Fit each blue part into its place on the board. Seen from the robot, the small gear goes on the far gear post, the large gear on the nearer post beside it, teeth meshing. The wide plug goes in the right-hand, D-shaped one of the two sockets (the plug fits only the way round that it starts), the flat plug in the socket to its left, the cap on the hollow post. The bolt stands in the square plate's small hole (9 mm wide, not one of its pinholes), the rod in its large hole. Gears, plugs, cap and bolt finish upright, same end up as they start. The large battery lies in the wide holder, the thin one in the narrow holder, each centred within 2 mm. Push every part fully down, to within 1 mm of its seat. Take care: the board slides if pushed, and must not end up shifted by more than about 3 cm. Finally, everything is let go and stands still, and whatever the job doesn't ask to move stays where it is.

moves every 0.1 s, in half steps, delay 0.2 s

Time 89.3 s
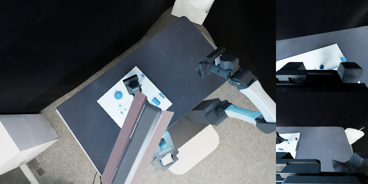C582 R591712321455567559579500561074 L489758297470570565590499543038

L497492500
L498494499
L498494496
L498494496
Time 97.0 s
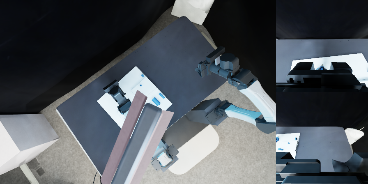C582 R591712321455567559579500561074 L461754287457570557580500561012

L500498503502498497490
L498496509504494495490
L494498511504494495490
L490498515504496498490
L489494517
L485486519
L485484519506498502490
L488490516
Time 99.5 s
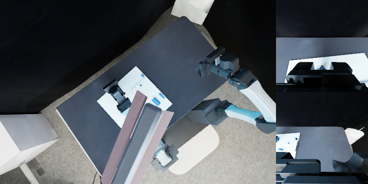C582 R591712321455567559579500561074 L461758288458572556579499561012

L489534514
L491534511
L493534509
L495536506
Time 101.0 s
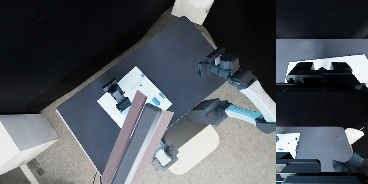C582 R591712321455567559579500561074 L460758289458571557579499561012

L507472488
L503468492
L503466492
L503466492
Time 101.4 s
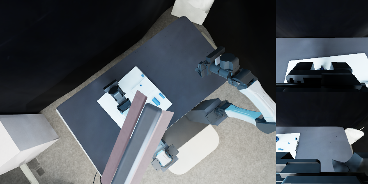C582 R591712321455567559579500561074 L461758288458571557580499561012

L503468492
L502472494
L501482496
L502496497
L502508497
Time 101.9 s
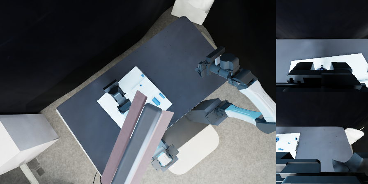C582 R591712321455567559579500561074 L461754287457569558580499560012

L502508497
L500506500
L499504502
L499504502
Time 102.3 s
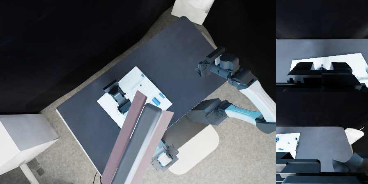C582 R591712321455567559579500561074 L462754287457570557580499560012

L499504502
hold
L499504502
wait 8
L495502506499502502490
L491502508500502503490
L491502508
L493502509
L493502509
L493502509
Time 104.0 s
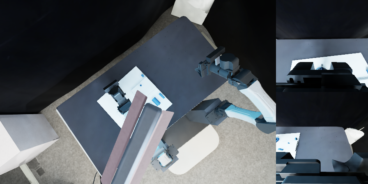C582 R591712321455567559579500561074 L462754287458570557580500560012

L493502509
L494502511
L493500509
L494496508
L495492506
L496494505
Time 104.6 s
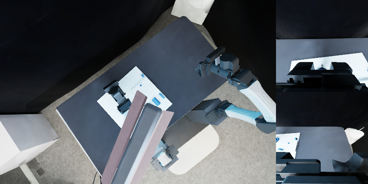C582 R591712321455567559579500561074 L461755287458570557580500560012

L498496503
hold
hold
L496498505
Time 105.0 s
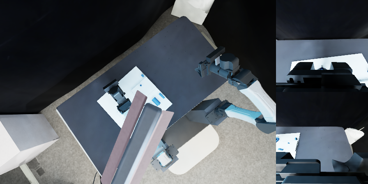C582 R591712321455567559579500561074 L461754288457570557580500560012

L495496506503498500490
L494496511
L494500511
L494506511
L495510506
L499514502
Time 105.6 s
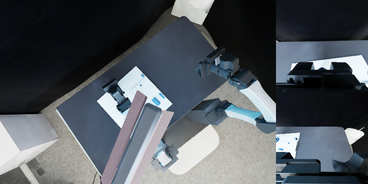C582 R591712321455567559579500561074 L459753290457569558580500560012

L500516500
L501516498
L503516500497498498490
L503516500
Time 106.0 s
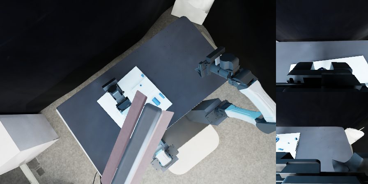C582 R591712321455567559579500561074 L459755290457569558580500560012

L501516498
L500514497
L500512497
L500512500500498497490
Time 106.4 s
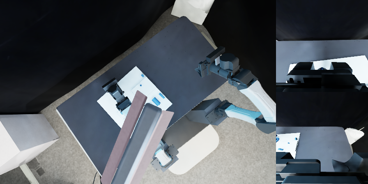C582 R591712321455567559579500561074 L459757290457570557580500560012

L500514500
L500516500
L500514500498498496490
L503516500
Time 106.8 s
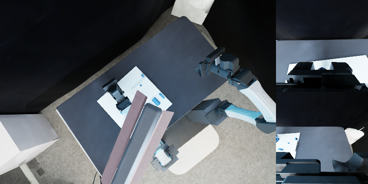C582 R591712321455567559579500561074 L459758290457570557580500560012

L504518498
L507518495
L505518494
L505520494
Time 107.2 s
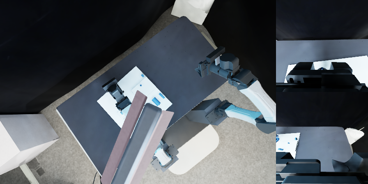C582 R591712321455567559579500561074 L458759291457570557580500560012

L505522494497500495490
L507524495497500495490
L507526495495500493490
L505524497497500495490
L503520500
L500518500
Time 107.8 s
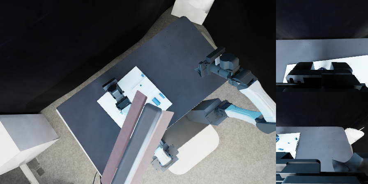C582 R591712321455567559579500561074 L458760291458571557580500560012

L499518504
L498518506
L497518508
L498518506
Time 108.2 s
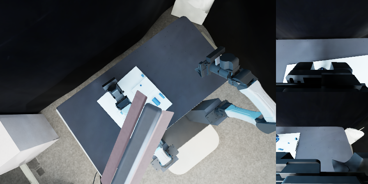C582 R591712321455567559579500561074 L458760291458572556580500560012

L499518504
L500518500
L501518498
L501518498
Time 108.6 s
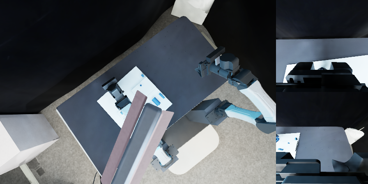C582 R591712321455567559579500561074 L458760291459572555580500560012

L501518498
L503518500
L501518498
L501518498
L501518498
L503518500
L501516498
L501506498503498500490
L503494500504498501490
L511472486505482504490
L518452474506464505490
L515452471503466505490
L512454471500474503490
L514456473498484499490
L513460474498490499490
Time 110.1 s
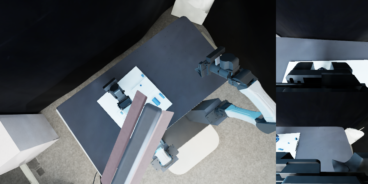C582 R591712321455567559579500561074 L458760291451569553574500568012

L515462474497492498490
L515464474497494498490
L514468476
L512478481
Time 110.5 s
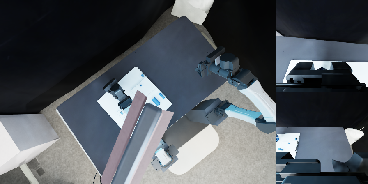C582 R591712321455567559579500561074 L458757290448568551570500571012

L509494492
L508508496
L506512499
L503508502
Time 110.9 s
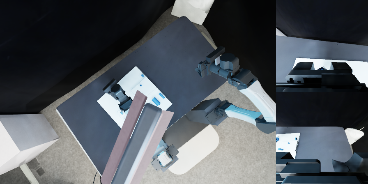C582 R591712321455567559579500561074 L460753287447569549569501572012

L502506504
L501506506
L501506506
L501506506
L501504506
L501504506
L501504506
L499504504
L499504504
L498504503
L498504503
L499504502
L499504502
L498504503
L499504502
L499504502
L499504502
L499504502
L500504500
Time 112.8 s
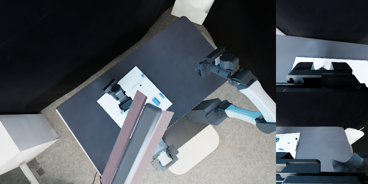C582 R591712321455567559579500561074 L460754287448570549569501572012

hold
hold
L503500502
L509500505500502500490
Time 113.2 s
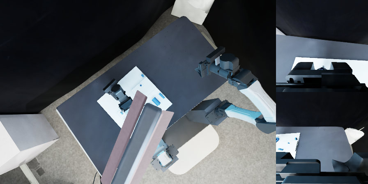C582 R591712321455567559579500561074 L460754287448570549569501572012

L509500505
L508500503
L504500501
hold
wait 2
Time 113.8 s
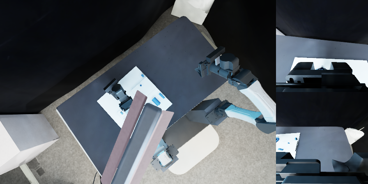C582 R591712321455567559579500561074 L461754288448570550570501572012

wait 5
L498496503499502502490
L495496506500502503490
L491496511
L489498514
L488500516
L488498519
L488492519
L487486520503502505490
L488488519
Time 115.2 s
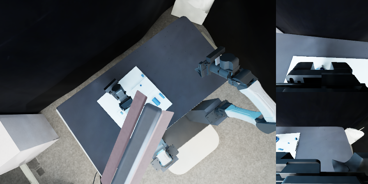C582 R591712321455567559579500561074 L461758287449572548570501572012

L488490519
L488492516502502504490
L488494516
L488494516
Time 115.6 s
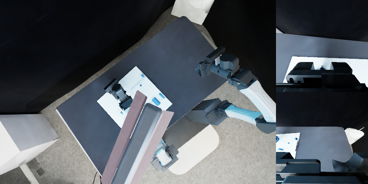C582 R591712321455567559579500561074 L461759288449571548570501571012

L486496514
L488498516500502503490
L486502514
L488504516
L486506514500500500490
L488510516
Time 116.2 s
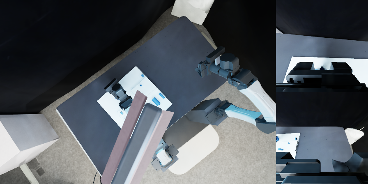C582 R591712321455567559579500561074 L461759288450572548570502571012

L488512516
L488514516
L488518516
L488520516
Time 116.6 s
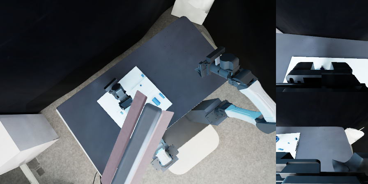C582 R591712321455567559579500561074 L461759288450572548570502571012

L488522516500500500490
L486524517
L486526517
L485524519
L483524522
L481524524503500502490
L480524525
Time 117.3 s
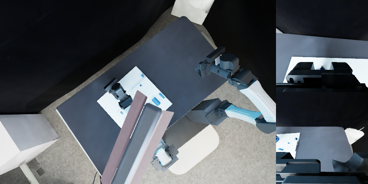C582 R591712321455567559579500561074 L461759288450573547570502571012

L483524522
L484524520
L486524517
L489524514502500501490
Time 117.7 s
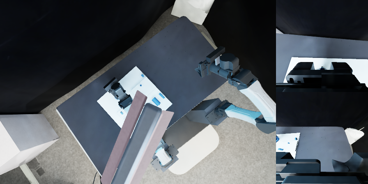C582 R591712321455567559579500561074 L460759289450573547571503571012

L489524514
L489524514
L489524514
L489524514
L489524514
L489524514
L489524514
L489524514
L489512514505500504490
L489500514506500505490
L496478502509480505490
L505456491511462506490
L505458491511464506490
L501456493508474506490
L495456491506482505490
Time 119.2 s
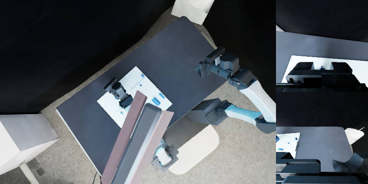C582 R591712321455567559579500561074 L461760289447572545566501575012

L489454489505486507490
L487454487503488505490
L487456487503490505490
L491458488503492505490
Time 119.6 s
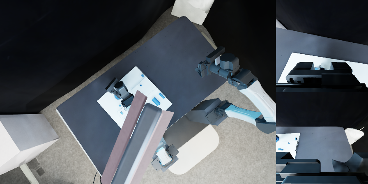C582 R591712321455567559579500561074 L462760289444572542561500579012

L496466492502496504490
L498484493
L501504493
L503516492495500496490
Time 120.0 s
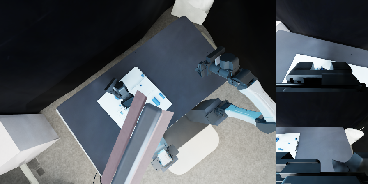C582 R591712321455567559579500561074 L461753289441568543559500581012

L504516495
L501514498
L500512500
L500510500
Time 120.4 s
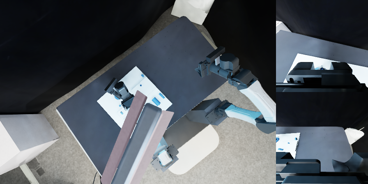C582 R591712321455567559579500561074 L461753288441569542558500581012

L499510502
L499510502
L499510502
L499510502
L499510502
L499508502
L500510500
L499508502
L499506502
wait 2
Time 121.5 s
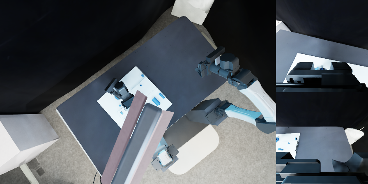C582 R591712321455567559579500561074 L462754288441570542558501581012

L499496502
L499496502
L499496502
L508490509505504504490
L516482515506508505490
L522480520511512511490
L526476525516516515490
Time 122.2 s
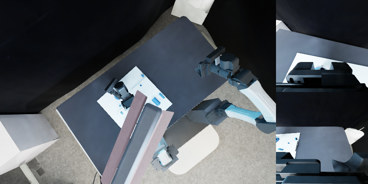C582 R591712321455567559579500561074 L462755288442570541558501581012

L528466532521522519490
L530452536524524521490
L527450537527526521490
L526448538528526522490
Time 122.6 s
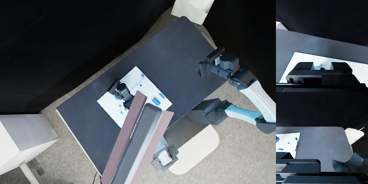C582 R591712321455567559579500561074 L463758288441567545561501579012

L522442543530526523490
L522438543531528525490
L524438544531528525490
L525438543530528526490
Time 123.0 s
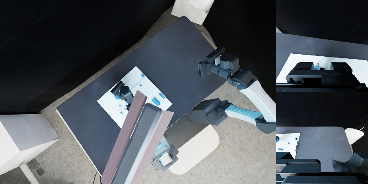C582 R591712321455567559579500561074 L466760290441560554567499574012

L525436543532528528490
L525432543532528528490
L522430543535526527490
L522430543535526527490
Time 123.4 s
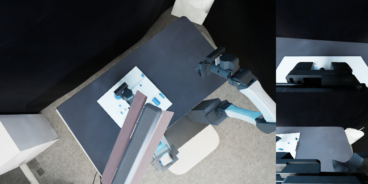C582 R591712321455567559579500561074 L469762292444552564574498567012

L522438540532526528490
L522446537530526526490
L520460533527524524490
L516478528524522521490
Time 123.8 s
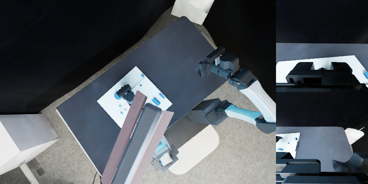C582 R591712321455567559579500561074 L471760294446541573580498560012

L514492521518516516490
L512506514511512511490
L514502511507510511490
L513494510505508509490
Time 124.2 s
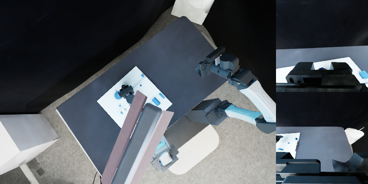C582 R591712321455567559579500561074 L472760297450531581584498553012

L511488509505506509490
L511490506505506507490
L511492506503506505490
L512494504503506505490
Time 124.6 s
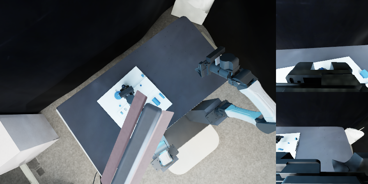C582 R591712321455567559579500561074 L472759298450529582585498553012

L510496503502504504490
L508496503
L505494504
L505496504
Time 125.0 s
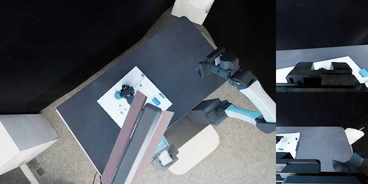C582 R591712321455567559579500561074 L473759298450527582586499552012

L503498502
hold
hold
hold
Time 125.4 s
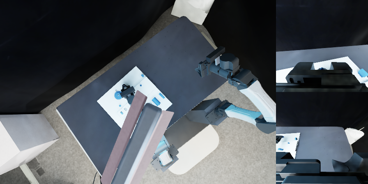C582 R591712321455567559579500561074 L473759298451527583586500551012

hold
L498506499
L498514499498500499490
L498516499
L500520500497500498490
L498520499
L498518499
L500514500
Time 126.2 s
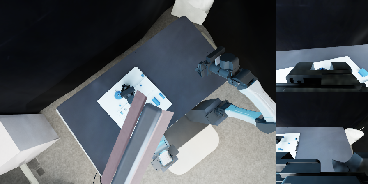C582 R591712321455567559579500561074 L473760298451527583586500551012

L497512500
L499508502
L499508502
L497506500
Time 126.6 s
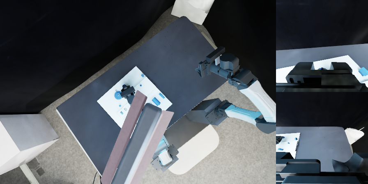C582 R591712321455567559579500561074 L473761298451528583586500551012

L497506500
L499506502
hold
hold
hold
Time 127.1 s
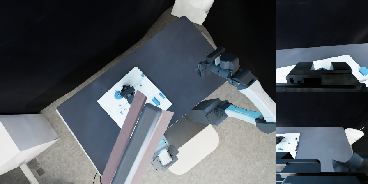C582 R591712321455567559579500561074 L473762298451528583586500551012

hold
L500500500498500499514
L500500500498500499513
L500498500498500499513
L500496500
